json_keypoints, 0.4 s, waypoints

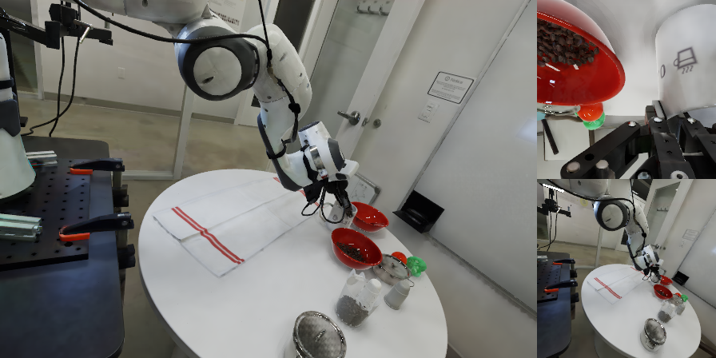R 879 -64 94, 61 -33 -72, 46 89 -2, 10. Camera 157 -518 494, 55 72 -42, 83 -47 28
{"arm": {"points": [805.4, -25.1, 180.4, 872.0, -77.6, 94.2, 885.6, -51.1, 93.8]}}

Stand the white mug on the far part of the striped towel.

{"arm": {"points": [781.3, -4.1, 220.4, 850.7, -51.2, 134.0, 859.9, -33.4, 133.9]}}
